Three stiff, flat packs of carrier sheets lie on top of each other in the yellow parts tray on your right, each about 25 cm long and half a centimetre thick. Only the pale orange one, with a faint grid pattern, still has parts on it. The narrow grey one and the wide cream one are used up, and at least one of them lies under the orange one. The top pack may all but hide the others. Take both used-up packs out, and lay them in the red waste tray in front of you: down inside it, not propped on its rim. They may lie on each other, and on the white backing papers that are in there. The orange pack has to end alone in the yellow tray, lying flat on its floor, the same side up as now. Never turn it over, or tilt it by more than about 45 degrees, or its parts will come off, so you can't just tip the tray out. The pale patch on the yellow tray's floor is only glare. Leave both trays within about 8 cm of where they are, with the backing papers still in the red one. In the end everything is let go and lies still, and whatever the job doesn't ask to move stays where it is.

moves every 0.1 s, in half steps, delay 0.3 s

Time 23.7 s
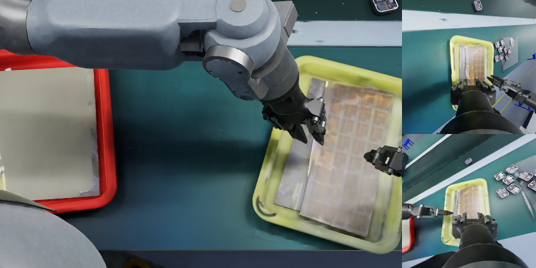C570 R575695310485589542590530468041e579590196 L551695318546587484582451471027e426638338

L504498501
L504496501
L504496501
L502496501
L502496499
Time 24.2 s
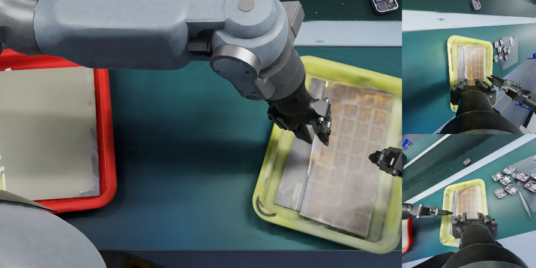C570 R576696310486590542590530467041e579590198 L553695319546587484582451471027e427638338

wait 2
R506506519498496501500 L509504516499496496500
R510512541498490501500 L517508535499490496500
R509524531500492500500 L509528531499492498500
R511534509 L501540512
R508542498 L496550499
R501546498 L496550499
R501534496 L496538501
R501520496 L498524499
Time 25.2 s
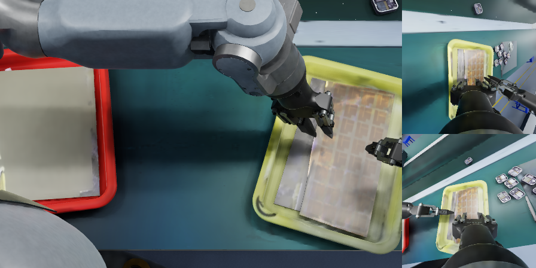C570 R577702315484589542591530471041e582591205 L555700323549586485582449474027e427639337

R502508499 L500514500
R500506500 L499512498
R496504501 L503508497
R490502503 L507504496
R487500504 L509504495
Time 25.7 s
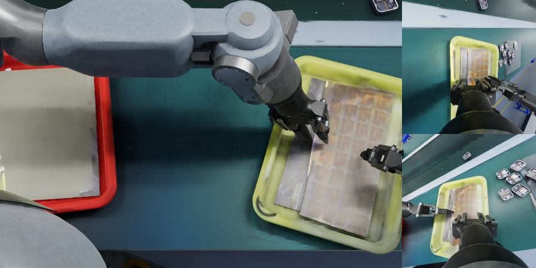C570 R577707315484590541591530471041e583591207 L555705323549586485582449474027e428641335

R485498505e503490510 L510504497499500498500
R483496505e503490510 L510500497e506490505
R477492507 L511496495e507488504
R478486509 L509490495
R477482507 L509484495
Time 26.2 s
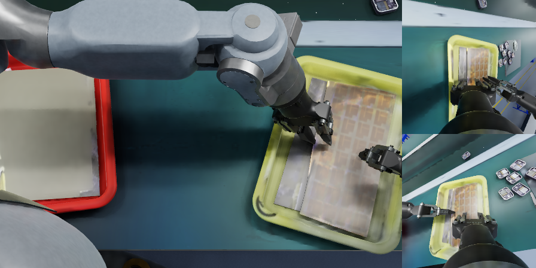C570 R577708315486590541591528470042e583591208 L557706322549586485582449474027e429640335

R477460507 L510462493
R478442509 L512440490
R481436512 L514430490
R478440511 L513434488
R476462509 L514456490
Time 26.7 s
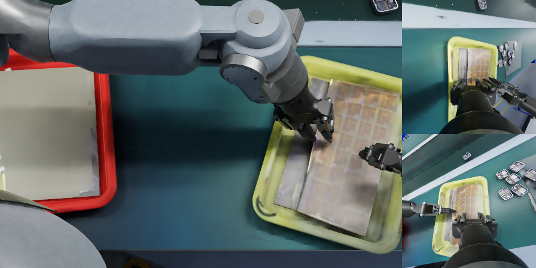C570 R576702315486591540591528470043e582590206 L557701323548587486583450475027e430638337

R475480507502496506500 L512478490
R474492504500496506500 L511488486e502510493
R475492505500496506500 L511488486
R475492507502496506500 L510490485
R477490507502498506500 L511490486
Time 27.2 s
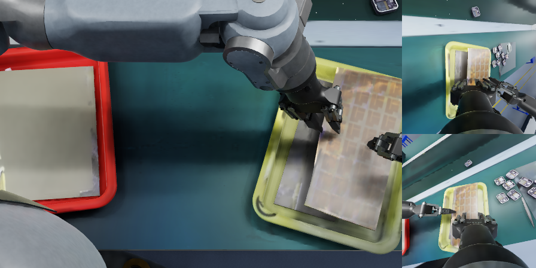C570 R576696315486590541591527469043e581590202 L557694324548587486583450475028e430635338

R477492507 L511490486
R477492507 L510490485
R476492505501496504500 L510490485
R476492505501496504500 L511490486
R477492507502496506500 L511490486
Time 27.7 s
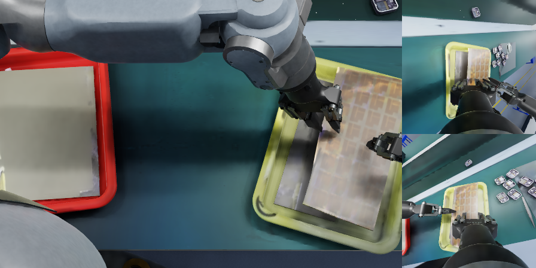C570 R576696315486590541591528469044e581589203 L557694324548587486583450475028e430636337

R477492507502496506500 L511490486
R477492507502496506500 L511490486
R477492507 L511490486
R477492507 L511490486
R477492507e499506496 L511490486
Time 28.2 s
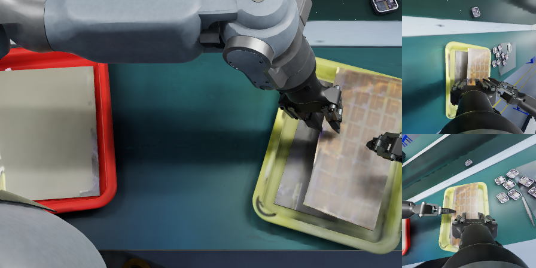C570 R576696315486590540591528469044e581589203 L557694323548587486583450475028e430636338

R449490511501494504500 L483488491497498497500
R422488517501492504500 L457488494498496499500
R404488520502490506500 L439488499500494500500
R403490518502490506500 L438486495499496498500
R413492515501490504500 L448486493499498498500
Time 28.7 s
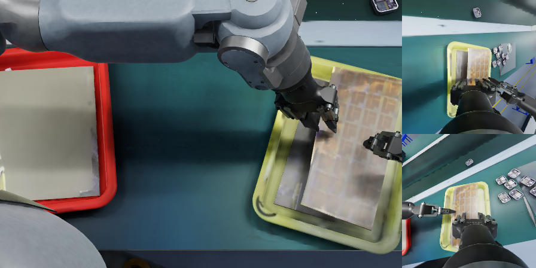C570 R570695317485590540592528471044e582588205 L550694325547587488584451477028e424637339

R412492513501490504500 L448486494499496498500
R408494513502490506500 L444486494498496499500
R411494510500488506500 L448488494498496499500e449514498
R411494510499490504500e507472550 L449488496500496500500e451512496
R406494513499490504500e507468560 L443488498500496500500
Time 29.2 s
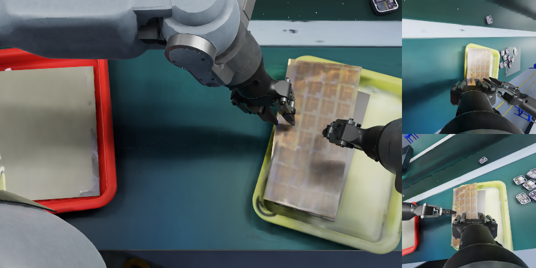C570 R553694321483590540593528477044e584585213 L533693327546588491586453481028e409639341

R412492512501488504500 L450488500499496498500
R414494511502490506500 L451490498499496498500
R407496509500490506500 L445492497499496498500
R411496508499490504500 L449490498499496498500
R411496508499490504500e497480568 L449492498499496498500
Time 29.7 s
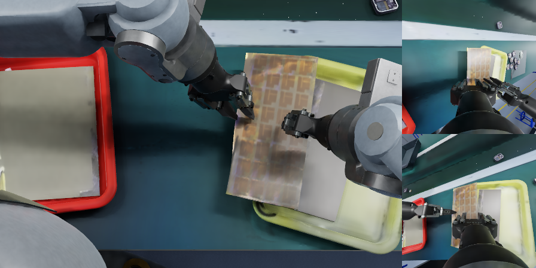C570 R537694325481590539594528481044e585580226 L517693330544590494589456486028e394639341

R407498509500488506500 L446492499499494498500
R412496507500488506500 L451492498
R416496506499490504500 L455492497499496498500
R414496507501490504500 L454492499499496498500
R430506504501492504500 L468504497
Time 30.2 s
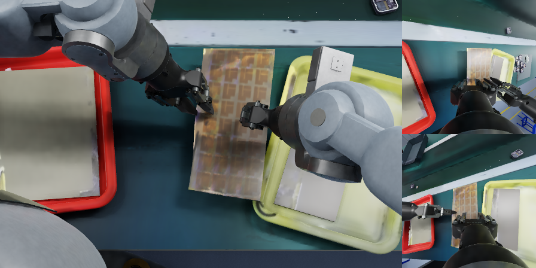C570 R521695329479590538595528487044e584577241 L501694332542591497590458490028e380638339

R448518499500494506500 L486514496499500496500
R465538496500494506500 L502534493
R476552497499496504500 L507550494
R481546493499496504500 L508544491
R482530495499496504500 L507530494
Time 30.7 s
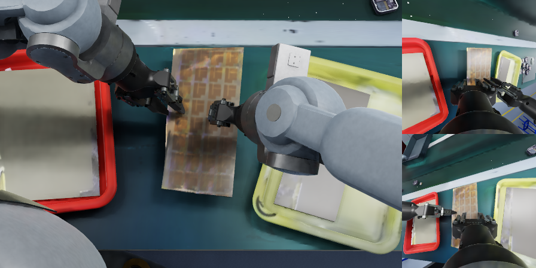C570 R513702330478590537596527489044e582578252 L493700333541591498591459492029e371638336

R488516495 L505516496
R491510497 L501512496
R497502497 L496504499
R501498498 L491500498
R506470498 L491472498
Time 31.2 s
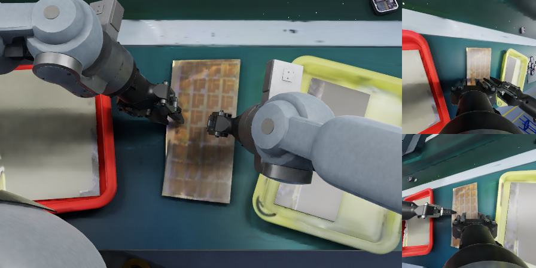C570 R513708330477590537595528490044e582581255 L493707332542591497590458492029e370640334

R511444501 L489446499
R527430500502502501500 L518432503502502499500e523496514
R542432494502504501500 L543434498502504501500e552500522
R558458491502508499500 L568458490500508500504
R562480490502508499500 L570482498500508500500
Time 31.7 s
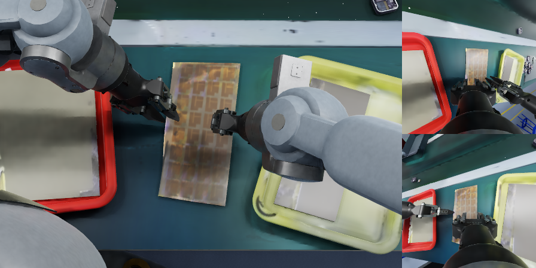C570 R517698328476590536595530490043e583579246 L493697332542591496590458491027e373639336

R561492486500508500500 L560498499501506502500
R566494489500508500500 L560500497501506502500
R568494490500508500500 L566500497501506502500
R566494491502510499500 L562500498501506502500
R565496493502508499500 L562502498501506504500
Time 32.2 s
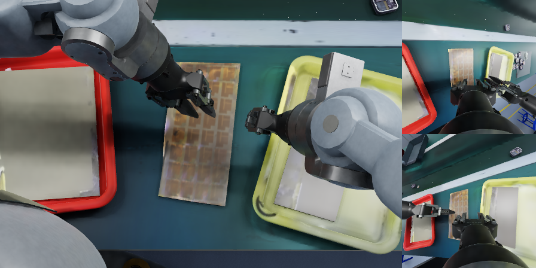C570 R530694325478590538594530485043e585578230 L509692329542591493589458485031e388639340

R567498488500508500500 L564506498501506504500
R566498491500510500500 L563504496501508502500
R566500491502510499500 L560508499501506502500e562480507
R566502491502508499500 L563508500501506502500e564478506
R562502490500508500500e494504473 L558508499501506502500
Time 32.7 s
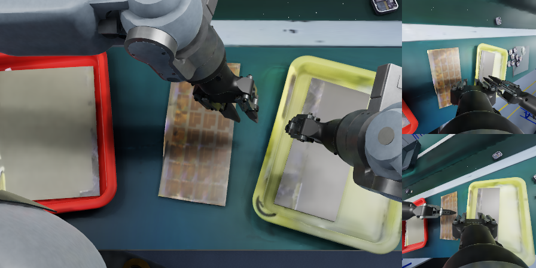C570 R546694322481590539593530477043e584582217 L526692327540591491588459478031e406638342

R538500495e497496488 L534506502
R533498499 L526506503501502502500
R532500495500504500500 L528506502
R534502496 L530504497501502502500
R526502496 L521506502e525486501
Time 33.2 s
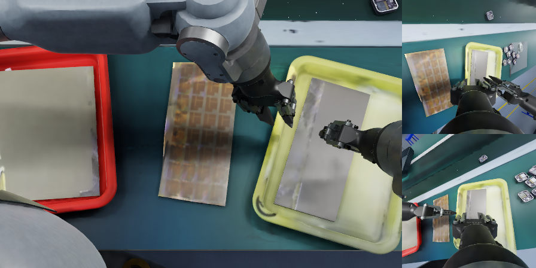C570 R558695320482590540592530474043e583584211 L538693326539591489588460474031e419635342

R522500498502502499500 L518504503501502502500e520486503
R518500497 L514504504
R514500498500502500500e499494498 L513504500
R515498500e501490502 L511504501
R515496502 L509504502500502500500
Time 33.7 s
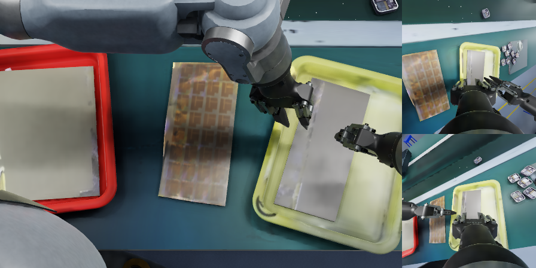C570 R564696318484590541591530471043e583585208 L545694325538592489588460472031e426633341

R513498500500502500500 L511502501
R510500499 L509502502
R506500498 L505502503
L499502504
L499502502
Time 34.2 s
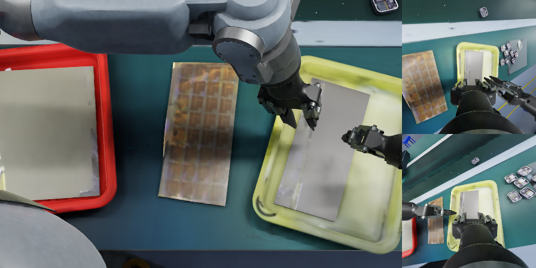C570 R567696318484590541590530470043e583584208 L547694325538592488587460472031e428633340

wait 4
R499528502500504500500 L500530506500504500500
R497556503500508500500 L501560512499508498500
R494548493 L496552507
R497538490 L495540504
R500538500 L502538499
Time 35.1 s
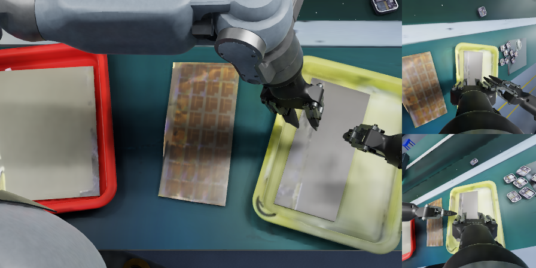C570 R567700319485589543590530467043e583583211 L548699326539591487586459468031e428634340

R499536496 L502536493
R499524496 L506522492
R494512500e502490522 L508512493
R490508503e502488520 L508510493
R488502503 L507506494
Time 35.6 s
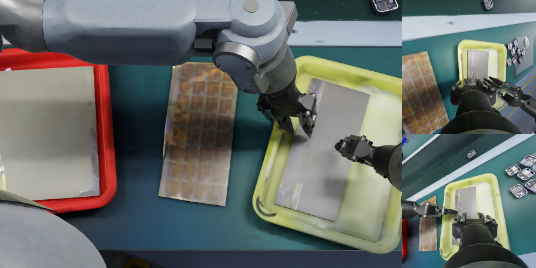C570 R566708318485590542589530467043e585580219 L549707326538591487586459469031e428636338

R484502503 L507504494498500499500
R482502503 L508504493
R478502502 L510504493
R477494499 L508494491
R476486497 L505486490
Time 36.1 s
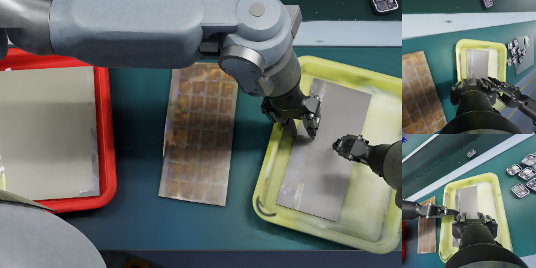C570 R566709320487590542589529466043e585579222 L550708326539591487586459469031e430637337

R475464499 L507462489
R479446506 L511440488
R482432510 L514424492498502494500e502488506
R479430506 L514422490498502494500e504486507
R479454506 L513448488
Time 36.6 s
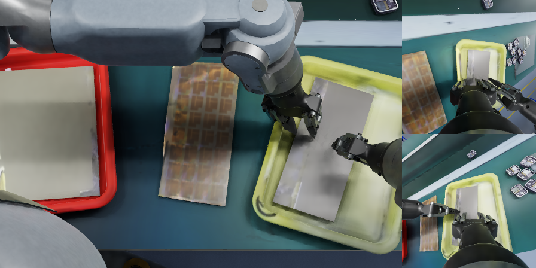C570 R565704319487590541590528465043e584580218 L550703326537592487587461469032e431635338

R479480508 L513474488
R478494502 L510488485
R478494502 L510490485
R478494502 L510490485
R478494504 L510490485
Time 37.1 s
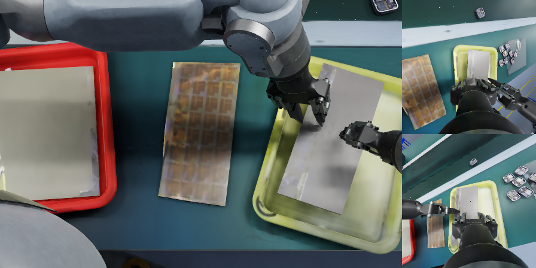C570 R565696319488590541590528465043e583581211 L550694327538592487586460469033e431633339

R478496504e500492506 L510490485
R478496502 L510490485
R478494502 L512490484
R478494504 L512490484
R478494504 L512490484
R478494504 L512490484
R478494502 L512490484
R449494505502494506500 L481488487497496497500
R421492507502488506500 L450488488497490497500
R433494505500490506500 L466490485496494495500
R434494503499490504500e503472537 L467488481498496494500
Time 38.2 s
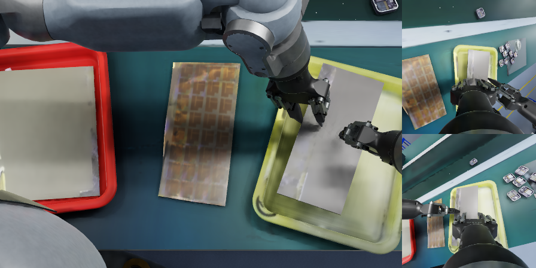C570 R564695320487590541590528466043e583580213 L548694327538592488587460471033e428634340

R423494506499488504500 L454486485499492496500
R407492504500486506500 L442486486499490496500
R409494504498486507500 L442486486498490494500
R407496503498486507500 L439486485498490494500
R409494504498486507500 L444486487499490496500
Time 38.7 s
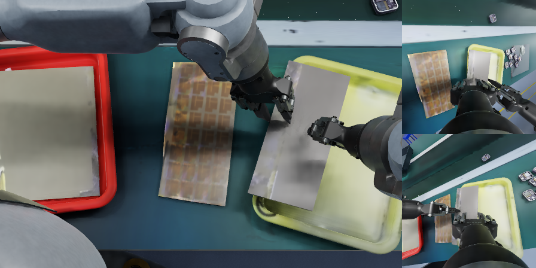C570 R549695321483590540592529473043e584574221 L533694328539592492589460479033e414637342

R408496500498486507500 L444486485499490496500
R406494501498486507500 L440486488498490494500
R408494498498486507500 L442486488498490494500
R408496500498486507500 L445486489499488496500e434494497
R406496499498486507500 L443488490499488496500e434490495
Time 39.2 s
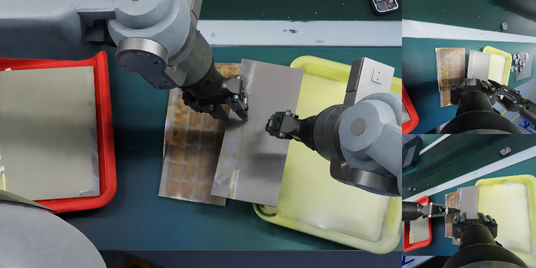C570 R530694323476590535594531483043e583569236 L513694328540592497591460491033e394638341

R408496498497486505500 L443488492499490496500
R407496496497484505500 L443488492500490494500
R405496497498484507500 L444488494500490494500
R409496496496486507500 L446488493500490494500
R410496498495486506500 L446486495500488494500
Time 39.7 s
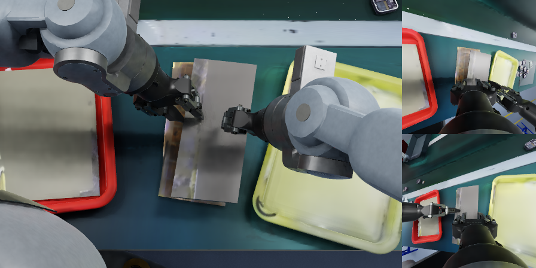C570 R514694325473591532594532491043e580567249 L497693329540592501592460501033e378637339

R408494498497486505500 L444486496501488496500
R411496495498486507500e481510556 L446488495501490496500
R411496495498486507500e479512556 L446488495500490494500
R407496496496486507500 L443488498500488494500
R410496498497486505500 L447488497500488494500
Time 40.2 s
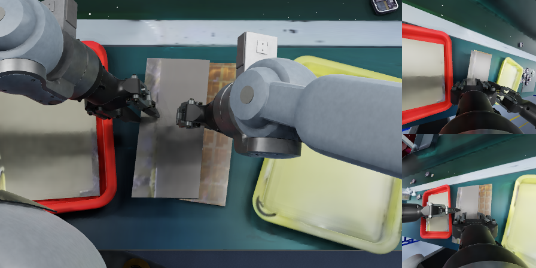C570 R494694326468591527594533501043e574567266 L477693329539592506591460513033e357632331

R412496499497486505500 L447488497500488494500
R410496498498486507500 L445490497501488496500
R412496499498486507500 L448490499501490496500e439474447
R412496497495486506500 L448490499501490496500e439468443
R410496498495486506500e465528552 L446490499502488493500
